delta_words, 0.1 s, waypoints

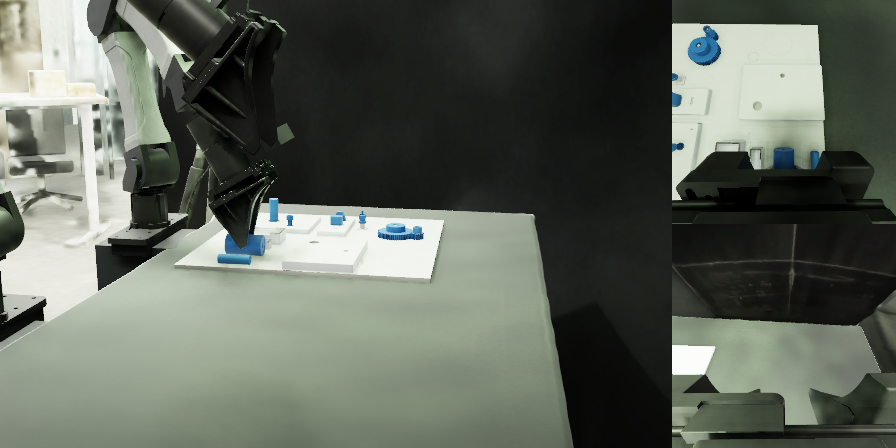R -80 96 809, 74 66 -12, -14 -1 -99, 73. L -145 299 1205, 49 87 -8, -17 1 -99, 29. Camera 333, 0 22 97, 100 0 0

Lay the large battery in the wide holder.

R down 1 tipaway 0 L right 3 up 13 near 4 tipnear 3 tipright 2 close 29
